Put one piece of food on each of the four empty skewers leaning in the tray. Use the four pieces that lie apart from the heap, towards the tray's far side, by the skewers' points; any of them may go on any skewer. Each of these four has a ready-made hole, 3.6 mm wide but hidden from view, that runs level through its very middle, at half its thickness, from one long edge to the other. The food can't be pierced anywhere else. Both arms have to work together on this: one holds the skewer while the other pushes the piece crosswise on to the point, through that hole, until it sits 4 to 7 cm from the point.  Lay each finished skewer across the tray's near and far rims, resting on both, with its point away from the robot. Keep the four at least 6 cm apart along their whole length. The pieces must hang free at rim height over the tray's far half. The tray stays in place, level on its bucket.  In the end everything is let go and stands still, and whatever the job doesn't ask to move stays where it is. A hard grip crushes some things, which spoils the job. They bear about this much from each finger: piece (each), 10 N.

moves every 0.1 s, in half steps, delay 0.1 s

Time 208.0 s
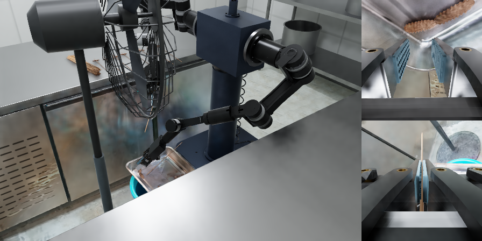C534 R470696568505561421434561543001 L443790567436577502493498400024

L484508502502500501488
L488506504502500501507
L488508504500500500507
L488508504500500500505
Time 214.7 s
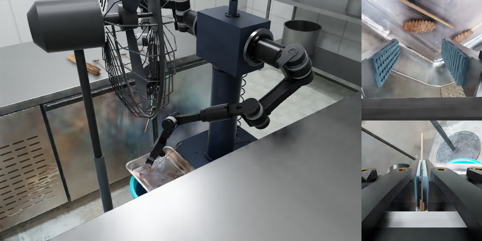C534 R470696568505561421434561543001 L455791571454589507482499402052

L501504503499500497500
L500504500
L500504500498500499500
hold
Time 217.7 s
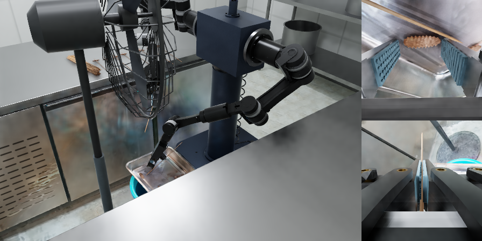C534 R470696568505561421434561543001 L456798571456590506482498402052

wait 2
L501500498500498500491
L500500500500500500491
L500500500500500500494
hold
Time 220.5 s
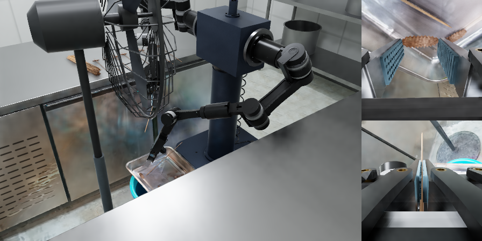C534 R470696568505561421434561543001 L457786570457590505485498401043

L506488485499494497500
L508490477499488497500
L510490478499490497500
L510490478499490497500
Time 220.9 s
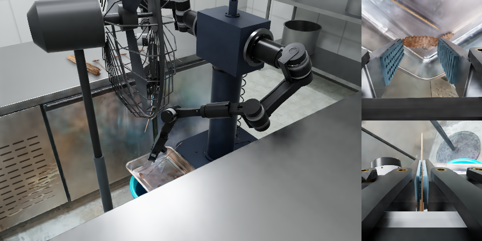C534 R470696568505561421434561543001 L458784566458591502492498400043

L510490475499488497500
L510492475498490496500
L511490476498490496500
L510490478501490496500
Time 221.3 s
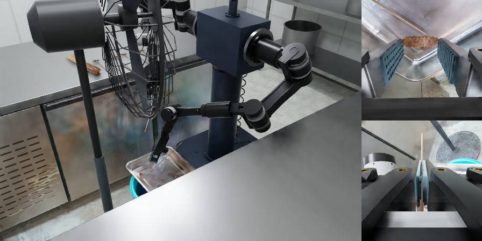C534 R470696568505561421434561543001 L461782561460592498500498400043

L510490478501490496500
L511490476498490496500
L511490476498490496500
L512490479501490496500
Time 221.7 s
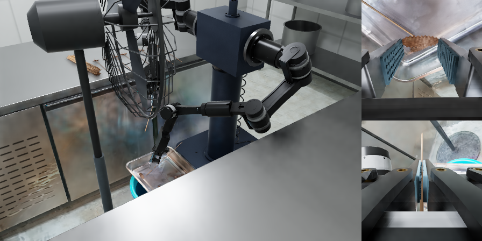C534 R470696568505561421434561543001 L463779556464593494508497400043

L510488478499490494500
L511488476499490494500
L512488479499490494500
L512488479499490494500
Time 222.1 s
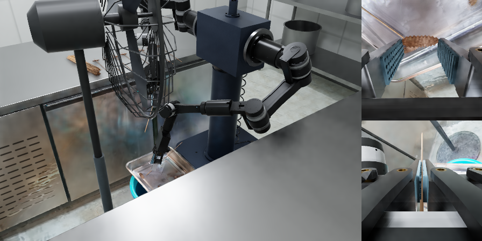C534 R470696568505561421434561543001 L466777552468594491516496401043

L513488480499490494500
L513488480499490494500
L512486479499492494500
L512486479499492494500
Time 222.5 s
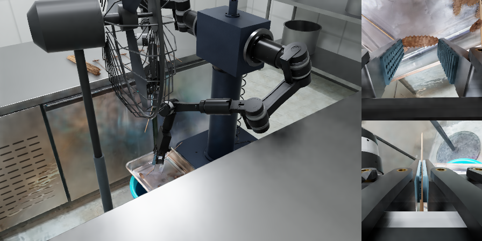C534 R470696568505561421434561543001 L468775548472595489522495403043

L512488479499490494500
L512486482499490494500
L513486480499492494500
L511486481499492494500
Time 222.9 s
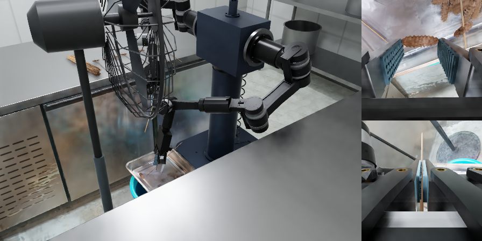C534 R470696568505561421434561543001 L472772543478596486529493405043

L511486481499490494500
L512484482499490494500
L512484482499492494500
L512484482500492493500
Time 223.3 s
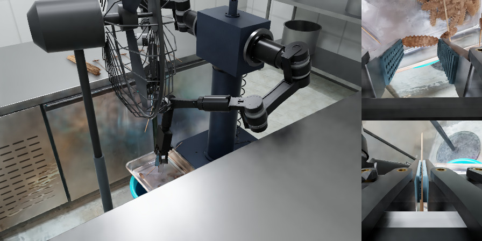C534 R470696568505561421434561543001 L474768539483597484535491407043

L512484482498490492500
L512484482497490493500
L512484482499492494500
L511484481499492494500
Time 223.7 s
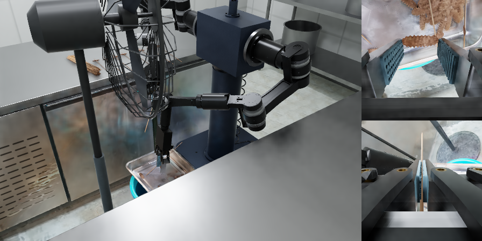C534 R470696568505561421434561543001 L477765535490598482541488410043

L510484482499490494500
L511482483499490494500
L511482483499490494500
L510482482499492494500
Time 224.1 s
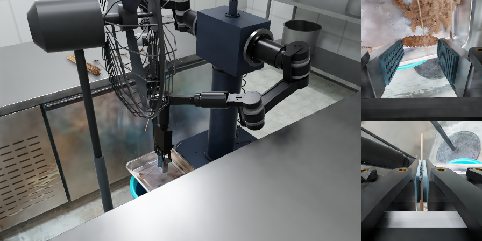C534 R470696568505561421434561543001 L480761531495598480548485413043

L510482482499492494500
L510482482499490494500
L510482485499490494500
L510480485499490494500
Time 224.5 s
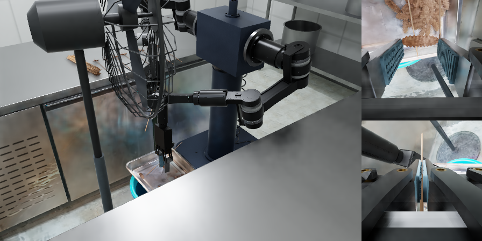C534 R470696568505561421434561543001 L482758527501598479553482417043

L508480484498490496500
L508480484498490496500
L508480484501490496500
L506478485499490497500
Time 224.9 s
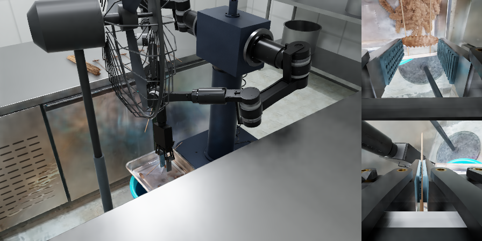C534 R470696568505561421434561543001 L485753523506598479559479422043

L506478485499490497500
L505478486499490497500
L503476485498488499500
L502478487498488499500
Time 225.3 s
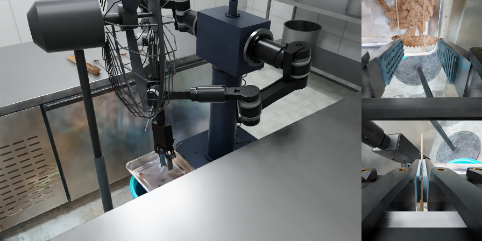C534 R470696568505561421434561543001 L486748520510597479564478427043

L501478488500488500500
L499474487502488501500
L498474489502488501500
L495476489501488503500
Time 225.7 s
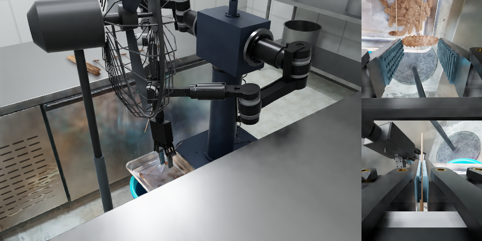C534 R470696568505561421434561543001 L486743518511597480571478433043

L493476493501488506500
L493476493501488506500
L490476493501488506500
L486476495503488507500
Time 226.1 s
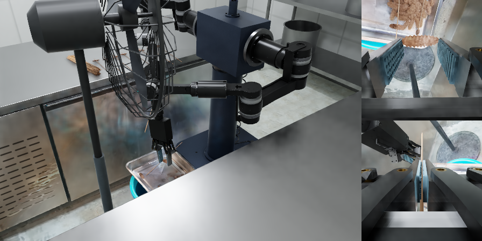C534 R470696568505561421434561543001 L484738516510598482578481440043

L486478495504488508500
L485478497503488509500
L483478500502488511500
L483480500505488511500
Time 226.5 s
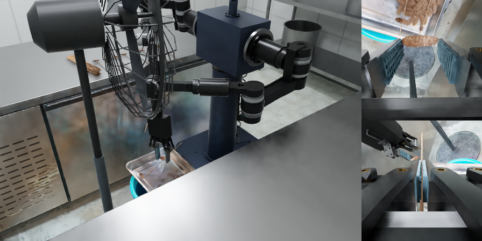C534 R470696568505561421434561543001 L482733516505599485584487448043

L481482499505490511500
L478482500504490512500
L479482503504490512500
L481482504505490513500
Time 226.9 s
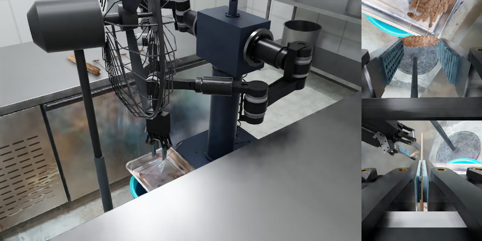C534 R470696568505561421434561543001 L477729516498599488589497455043

L478482504505490513500
L478484504505490511500
L479484505507492512500
L478484507507492514500
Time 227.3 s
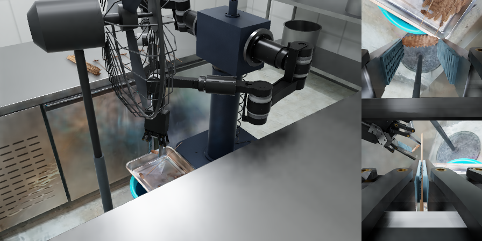C534 R470696568505561421434561543001 L472726517489599492592507462043

L478486504505490513500
L478486504505490513500
L477486506507492514500
L477486506507492512500
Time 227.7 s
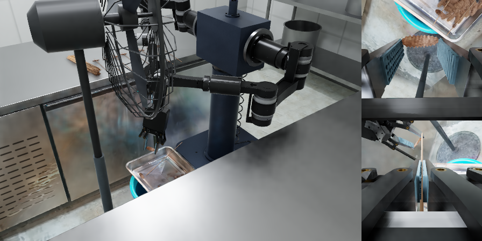C534 R470696568505561421434561543001 L467723519479598496593519469043

L478486507507492512500
L477486509507492514500
L481488507507494512500
L483486510506494509500
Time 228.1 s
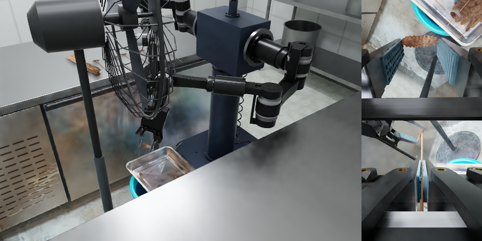C534 R470696568505561421434561543001 L462720521470595499593529476043

L484484516505494511500
L489488512504496508500
L496494507
L499496504
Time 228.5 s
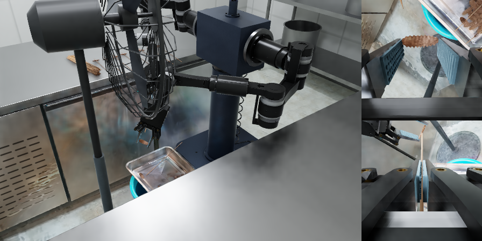C534 R470696568505561421434561543001 L460717524464593502591535480043

L501498506
L501498506
L499496504
L499498504
